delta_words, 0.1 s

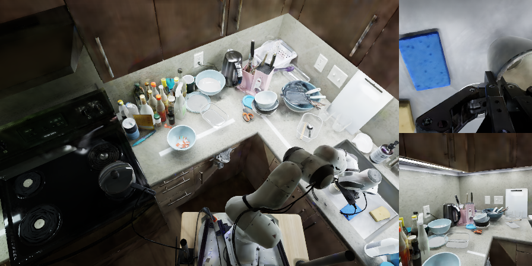R 869 1487 512, 8 99 10, -40 -6 91, 6. Camera 1456, 0 85 53, 100 0 0

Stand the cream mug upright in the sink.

R right 3 down 20 near 2 tipaway 1 tipright 1 close 6
